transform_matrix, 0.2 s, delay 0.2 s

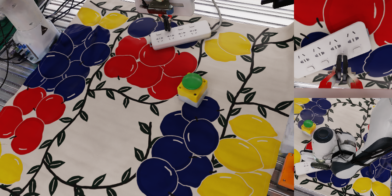R 461 204 49, -1 0 -100, -98 -18 1, 0. Camera 866 -444 775, -39 40 -83, 87 45 -19
matrix: 0.183 -0.983 -0.006 0.461 -0.983 -0.183 -0.004 0.204 0.003 0.007 -1.000 0.049; gripper: 0.000

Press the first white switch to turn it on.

matrix: 0.192 -0.981 -0.003 0.518 -0.981 -0.192 -0.007 0.241 0.006 0.004 -1.000 0.069
